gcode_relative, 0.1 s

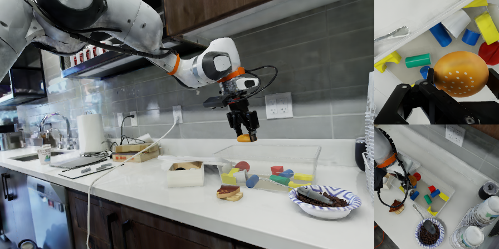R 731 -225 162, 19 -10 -98, 53 85 2, 71. Camera 0 -520 279, 80 60 -6, 59 -80 -10

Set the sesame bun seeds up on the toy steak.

G91 G1 X-14.1 Y3.1 Z-0.5 A0.0 B0.0 C0.0 S31.3
